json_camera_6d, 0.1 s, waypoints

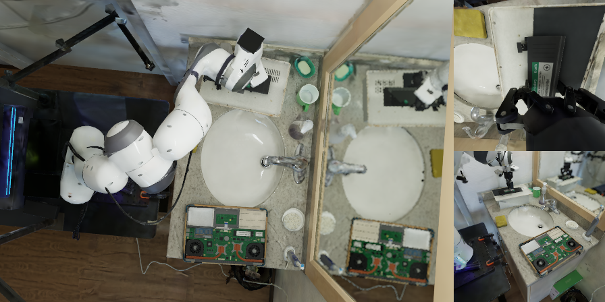R 62 -277 1420, -3 13 99, 20 -97 14, 74. Camera 1512, 0 -5 -100
{"arm": {"position": [0.062, -0.277, 1.420], "rotation": [-0.980, -0.201, -0.001, 0.199, -0.970, 0.137], "gripper": 0.074}}

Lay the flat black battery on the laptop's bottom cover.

{"arm": {"position": [0.067, -0.277, 1.424], "rotation": [-0.978, -0.209, 0.006, 0.208, -0.969, 0.131], "gripper": 0.033}}
